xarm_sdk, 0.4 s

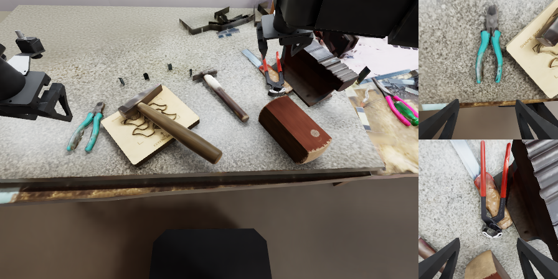R 658 -166 123, 22 -17 -96, -2 -99 17, 71. L 450 344 122, 11 0 -99, -5 -100 0, 70. Base. Camera 215 29 431, 50 -2 -86, -1 -100 2
right.set_servo_cartesian([657.9, -165.8, 123.2, 170.0, -12.9, 0.9])
right.set_gripper_position(601)
left.set_servo_cartesian([450.3, 343.6, 122.5, -179.8, -6.2, -2.8])
left.set_gripper_position(596)
base.move(0.0, 0.0, 0.0)

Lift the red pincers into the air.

right.set_servo_cartesian([658.0, -179.2, 92.2, 169.7, -9.7, -0.9])
right.set_gripper_position(612)
left.set_servo_cartesian([450.1, 343.4, 122.2, -179.8, -6.1, -2.8])
left.set_gripper_position(606)
